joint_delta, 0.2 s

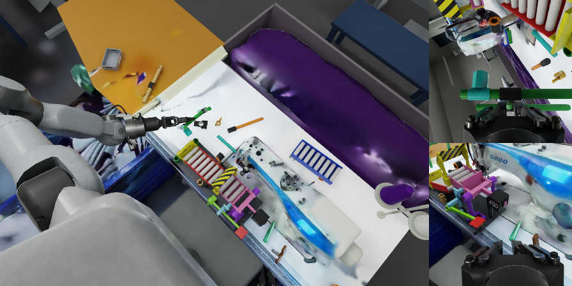R joints -14 -8 -98 132 37 15 20, 204 -196 124, 55 51 -66, 68 -74 0, 18. L joints 85 -12 9 -95 54 19 -47, 379 339 150, 85 -50 -18, 8 45 -89, 14. Camera 137 -34 1086, 24 25 -94, 73 -69 0

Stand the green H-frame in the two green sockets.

R500500500500500500500501 L606518463451400468385486
